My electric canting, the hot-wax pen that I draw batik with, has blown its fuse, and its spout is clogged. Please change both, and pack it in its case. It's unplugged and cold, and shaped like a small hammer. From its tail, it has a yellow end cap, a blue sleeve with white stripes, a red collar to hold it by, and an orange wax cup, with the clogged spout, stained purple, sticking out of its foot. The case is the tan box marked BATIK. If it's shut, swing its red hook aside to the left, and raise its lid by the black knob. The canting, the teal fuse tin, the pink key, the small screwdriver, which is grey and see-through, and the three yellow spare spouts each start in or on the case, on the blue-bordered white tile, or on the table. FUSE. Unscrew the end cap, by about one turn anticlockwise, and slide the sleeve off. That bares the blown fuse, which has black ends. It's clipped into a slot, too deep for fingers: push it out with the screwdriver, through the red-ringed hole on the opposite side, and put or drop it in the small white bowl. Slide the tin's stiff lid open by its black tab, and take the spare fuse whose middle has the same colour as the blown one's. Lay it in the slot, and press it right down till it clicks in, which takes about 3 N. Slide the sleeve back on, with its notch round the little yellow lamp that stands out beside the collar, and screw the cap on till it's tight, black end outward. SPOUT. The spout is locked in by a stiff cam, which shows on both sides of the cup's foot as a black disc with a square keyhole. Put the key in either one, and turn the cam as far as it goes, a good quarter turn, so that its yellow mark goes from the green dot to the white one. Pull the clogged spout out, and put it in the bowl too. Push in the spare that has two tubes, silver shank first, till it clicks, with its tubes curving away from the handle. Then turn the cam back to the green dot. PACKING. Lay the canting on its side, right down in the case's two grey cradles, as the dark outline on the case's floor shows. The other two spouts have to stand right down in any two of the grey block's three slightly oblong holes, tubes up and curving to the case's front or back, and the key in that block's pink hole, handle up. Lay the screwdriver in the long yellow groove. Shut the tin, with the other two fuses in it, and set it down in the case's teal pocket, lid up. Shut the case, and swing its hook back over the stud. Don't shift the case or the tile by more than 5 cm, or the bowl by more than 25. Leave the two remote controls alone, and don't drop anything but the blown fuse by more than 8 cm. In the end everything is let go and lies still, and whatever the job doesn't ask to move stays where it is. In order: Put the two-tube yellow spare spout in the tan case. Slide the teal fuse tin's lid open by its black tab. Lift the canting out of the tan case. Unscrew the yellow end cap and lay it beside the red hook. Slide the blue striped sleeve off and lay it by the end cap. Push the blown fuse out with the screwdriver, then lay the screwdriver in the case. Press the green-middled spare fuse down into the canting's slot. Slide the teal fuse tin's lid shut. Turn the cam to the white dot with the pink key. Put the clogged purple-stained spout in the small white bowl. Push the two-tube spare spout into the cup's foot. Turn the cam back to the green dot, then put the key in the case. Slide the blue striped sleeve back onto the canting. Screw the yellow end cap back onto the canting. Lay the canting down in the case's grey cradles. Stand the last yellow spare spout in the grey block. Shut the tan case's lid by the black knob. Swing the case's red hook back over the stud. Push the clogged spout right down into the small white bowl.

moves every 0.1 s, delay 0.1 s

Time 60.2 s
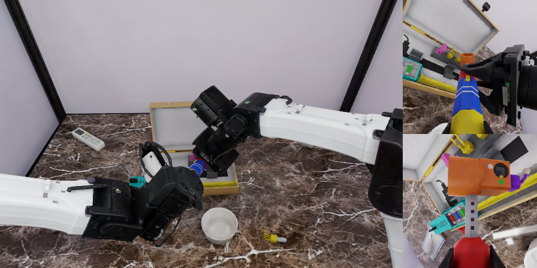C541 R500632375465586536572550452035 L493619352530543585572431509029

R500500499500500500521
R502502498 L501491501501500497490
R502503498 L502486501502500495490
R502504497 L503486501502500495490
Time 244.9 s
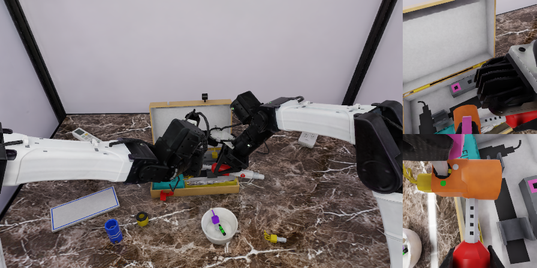C541 R510646381439579496513515598030 L493629383530556577593502463007

R502501502 L507504499504528497500
R502501501 L507504498504528497500
R502501500 L507504498504528497500
L507503497503528497500
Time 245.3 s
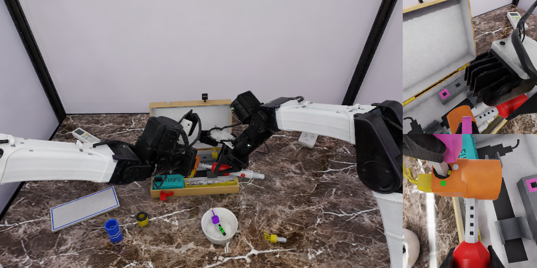C541 R511646381439579497514514598030 L494630383550554568581498442007

L506503497503528497500
L505503496503528497500
L504502496502528497500
L504502496502528497500
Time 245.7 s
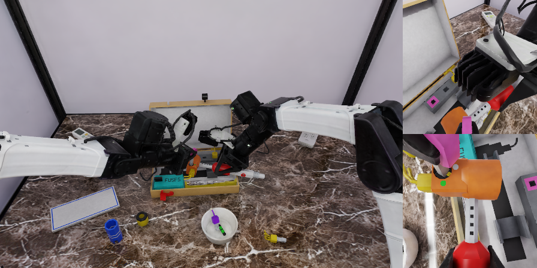C541 R511647381440580498514514598030 L494630383566552554566494425007

L504503496502528497500
L505503496502528497500
R501502499 L505505497501528497500
R502503500 L506506498500528497500
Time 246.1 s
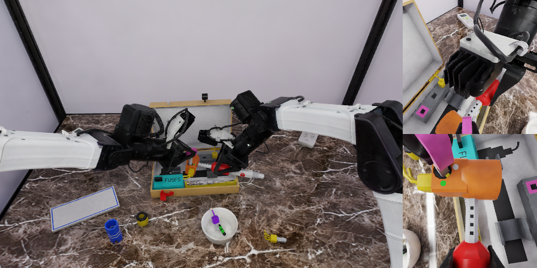C541 R510646381439579497514514598030 L494629382579550536547490412007

R502504499 L506507498500529497500
R501504499 L505507498500529496500
R501503499 L505506497501529496500
R501503498 L504506496501529495500
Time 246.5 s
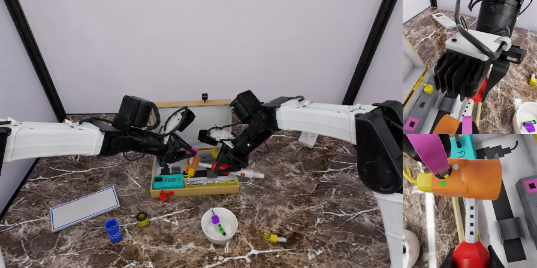C541 R510646381439580498514513598030 L495629382586549516525486404007

R501503498 L503505496501529494500
R500503498 L503505495500529494500
R500503498 L502505494500529493500
R500503498 L500505493499529493500
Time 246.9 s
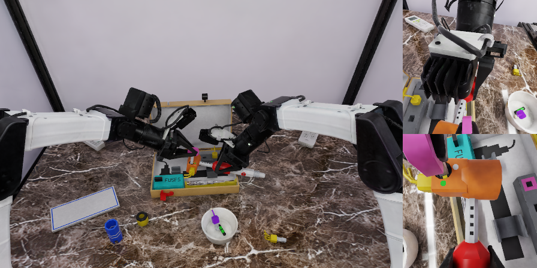C541 R511646382439580499515513598030 L496629383588547495503485401007

R499503497 L499505492498530493500
R498503496 L498506491497530492500
R498503496 L497506490497529492500
R497502495 L495505489497522492500
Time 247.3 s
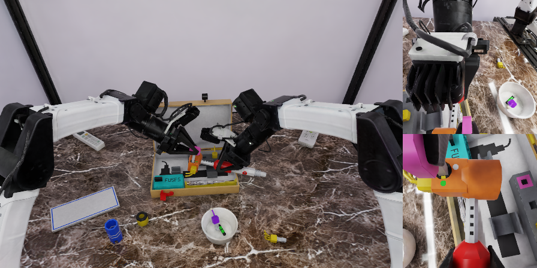C541 R512646383440580500517513598030 L497629384585546473479483404007

R496502494 L494505489497515492500
R495501494 L494504490497509493500
R496501495 L496505492496505494500
R499502498 L498505495495504494500
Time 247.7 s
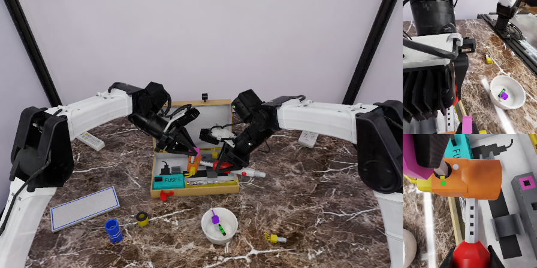C541 R511646382440580499515513598030 L496629382582545465469485406007

R500502499 L499506497495503494500
R500502499 L499506497495503494500
R500502500 L500505498496502496500
L499504499497501498500
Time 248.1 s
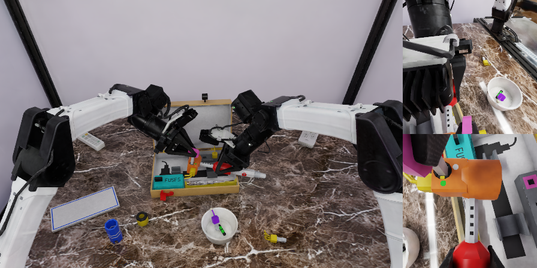C541 R512646381440580497515515598030 L496629381583540462465484408007

R499501502 L499504500
R499500502 L499503500
R499499502
R499499502
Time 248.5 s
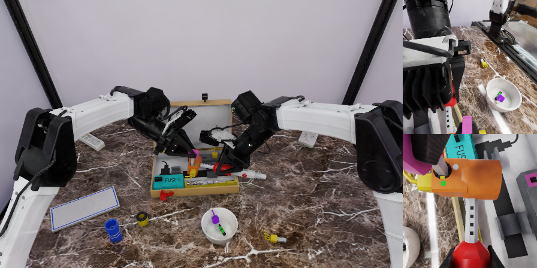C541 R512647381440580497515515598030 L496630381584538461464484408007

R499499502
R499499502
R499499502
R499499502
R499499502
R499499502
R499499502
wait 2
L502500500501492502500
L503500499502485503500
R499498501 L503494500502486503500
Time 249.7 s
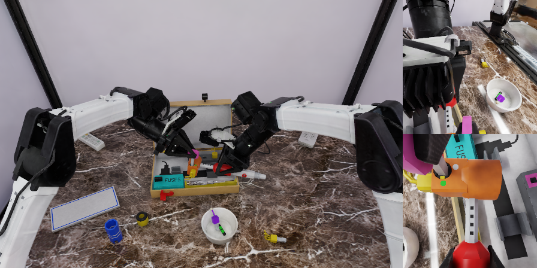C541 R511649380441581496514515598030 L495632380585537463468482407007

R500492503 L505482505504489503500
R502491506502503501490 L505476511505492501500
R504493503 L503472511507494499500
R503493502 L499470512509488499500
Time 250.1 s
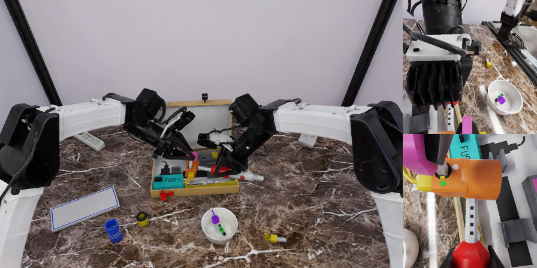C541 R510648381439579496512515598030 L495631381586540469478476405007

R503494501 L496467513511481499500
R507492501497509500490 L492469517513475498500
R512491502493517500490 L490472522512471499500
R518495502489524499490 L491480527511469499500
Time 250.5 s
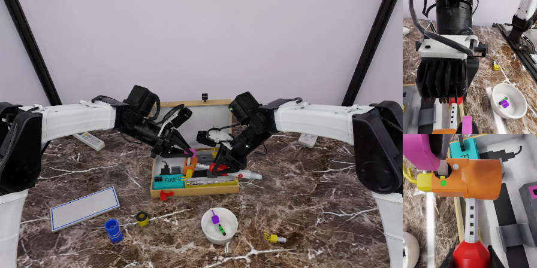C541 R508645381436577498514514598030 L493626381590541485492481402007

R522500502486528498490 L491490529509467501500
R524503502484529497490 L489499531507464502500
R525502505484531497490 L485503534506462503500
R525498507485532497490 L481506537506460503500
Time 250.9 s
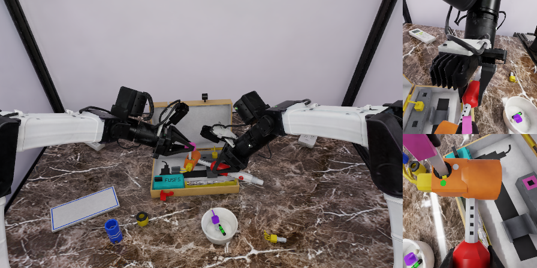C541 R510643379434575501531526591030 L494625383592539506512486402007

R526496509486533497490 L478509540505458504500
R527495510487534497490 L476513541504456505500
R528494511487535498490 L474518543503454506500
R527493511488535498490 L471522544502453506500
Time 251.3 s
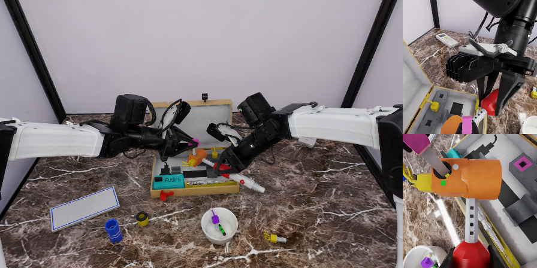C541 R512642377434575506550537578030 L497624387589536528534490406007

R525491511488535498490 L467526545502451507500
R525489512489535498490 L464529546502449508500
R525489513489535498490 L462534547501448509500
R526490513489535499490 L460540547500447510500
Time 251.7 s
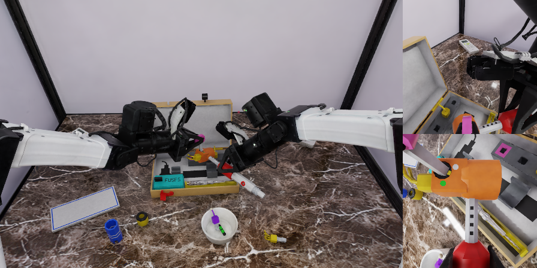C541 R515640377436576512566546560030 L500623390581532550555490417007

R524493513492529498490 L456542543499454511500
R521493513495522498490 L451541539498461512500
R517490515499516498490 L446537536498467513500
R517490515501514498490 L445535534498470514500
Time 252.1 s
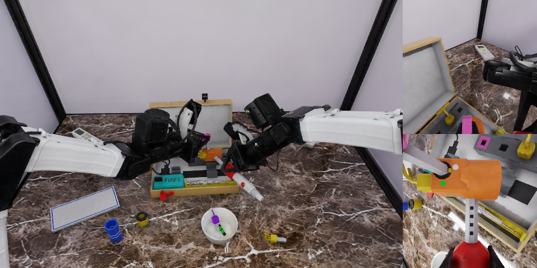C541 R516641376438577515573550546030 L503624393574529561566487426007

R518491514502512497490 L446537532497472515500
R521489513498519497490 L448542535498464516500
R521490513499518497490 L448542535498464516500
R521490513499518496490 L448542534498465516500
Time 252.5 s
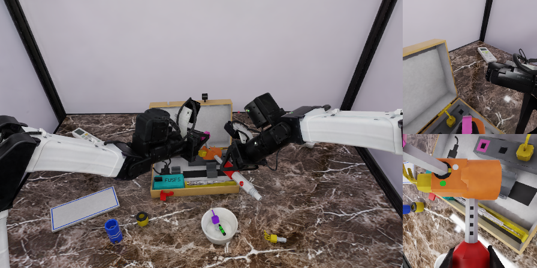C541 R516640377438577516575551542030 L504624394571528565570487430007

R520491511500514496490 L445542531497469516500
R519491511501512496490 L443542530496471517500
R519491512502511496490 L443542530497472517500
R519492512502511496490 L444542530497472517500
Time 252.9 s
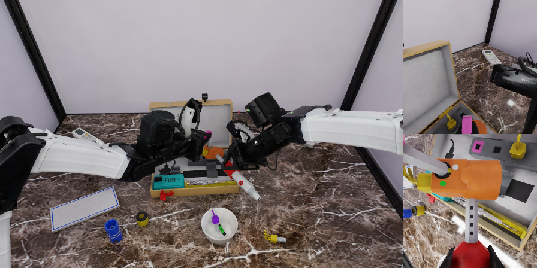C541 R516640377438577517576552539030 L504624394569527567572486432007

R519492512502511496490 L443542530497473518500
R519492512502511496490 L444542530497473518500
R519491512502511496490 L444542530497473518500
R519492512502511496490 L444542530497473518500
R519492512502511496490 L444542530497473518500
R519492512502511496490 L443542530497473518500
R519492511502511496490 L444542530497473518500
R500500500500500500490 L500500500500500500500
hold
L498501502
R501499503 L495501504
R501498504 L495500505501496500500
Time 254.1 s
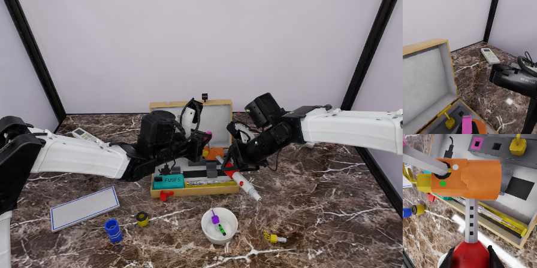C541 R517640376439577516576552538030 L505624394570529566571485431007

R501498504 L495499506502496500500
R500498504 L495499506502496500500
R500498504 L495496506502497500500
R501498504 L496493506501497500500
R500498504 L497490506501497500500
R500499503 L497488507501497500500
R501499503 L496486508502497500500
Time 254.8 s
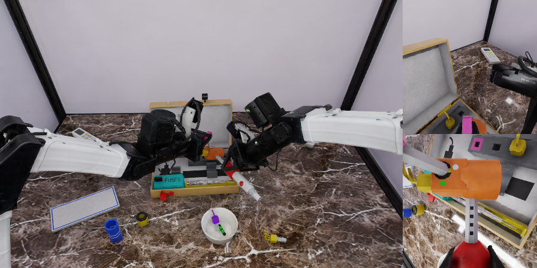C541 R517640377439577517576552538030 L505624394570530565571485431007

L495483509502496499500
R500501502504494499490 L494482503502493501500
R500503502507488498490 L493481498501490503500
R499505502510482497490 L489481493501486505500
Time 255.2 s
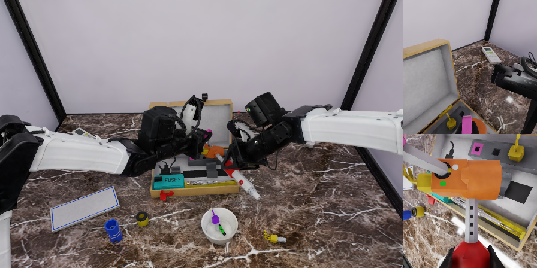C541 R517640378439577518576550541030 L505623395568531566572486432007

R496506500511477497490 L484482489500483507500
R493507499511475497490 L481483486500481508500
R491508499511473497490 L479484486499480508500
R490511500510473496490 L479487485499480508500
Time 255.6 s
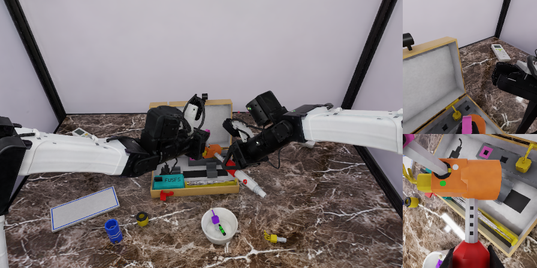C541 R517639378438577517568541561030 L502621392556537574581491442007

R491513499510472496490 L478489484499480509500
R491514498509472496490 L479490483499480508500
R491513497509472497490 L480489481499480508500
R490513496509472497490 L481489481499480508500
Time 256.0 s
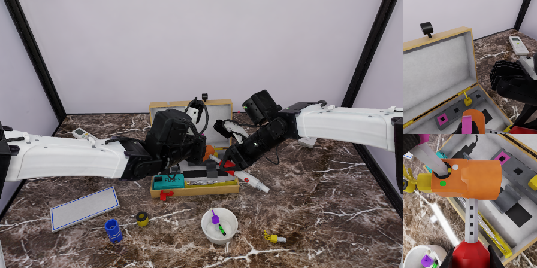C541 R515640379438578512552529580030 L499622388540544580590498456007

R489513495509472497490 L482489480500481507500
R491513495506478498490 L485488484501485505500
R492515494504480497490 L488491487501486504500
R493516494503481497490 L492494489501487504500
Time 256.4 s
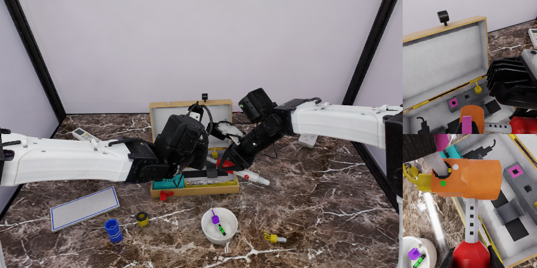C541 R513640379438578508535518592030 L496623384526548584595504468007

R493516494503482496490 L494495490501487504500
R495519492500486496490 L496500492501489504500
R497520490496490496490 L498504492501491504500
R497519490495493497490 L498505494501492503500
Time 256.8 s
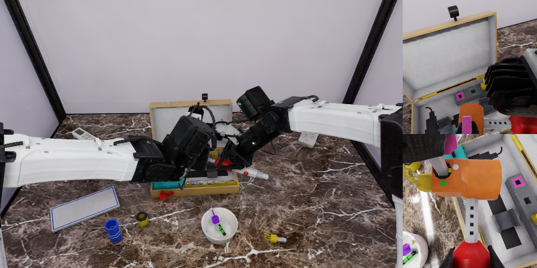C541 R513640380438578507525511596030 L495623382517550585597508476007

R496516491494495498490 L498504495502492502500
R496514492495495498490 L497501496502493502500
R495514492495495499490 L497500496502495502500
R496512492495496499490 L497499496502496502500
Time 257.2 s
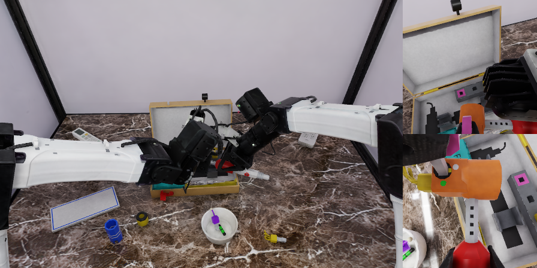C541 R513642380439579505523511597030 L495625382512551585598509480007

R498509492495498500490 L498495496503497501500
R499505494496499500490 L499492497503497500500
R500504495497499500490 L500491497504497499500
R501503496 L500491498504497499500
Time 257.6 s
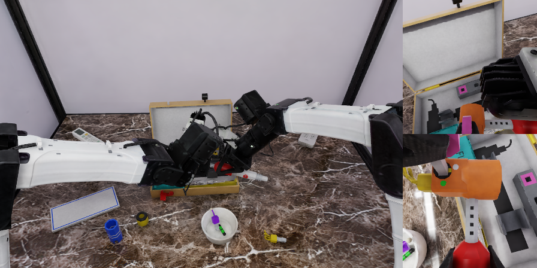C541 R512644379439579502521514597030 L495627381511552585598511481007

R501503497 L500491499503498499500
R501502499 L500493501502499498500
R501502500 L500494502
R501502500 L500494502
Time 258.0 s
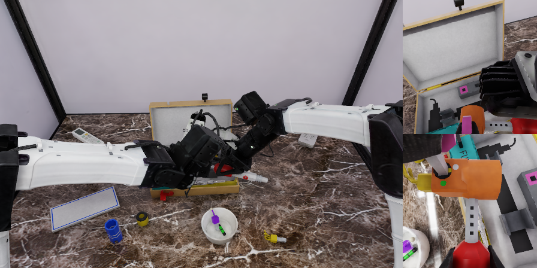C541 R512644378439579501521515597030 L495626381510550586598512482007

R501502500 L500495501
R501502500 L501495501
L501495501
L501495500
L501495500
R501502499 L501495500
L501495500
L501495500
L501495500
L500496500
L501497500
L501502499
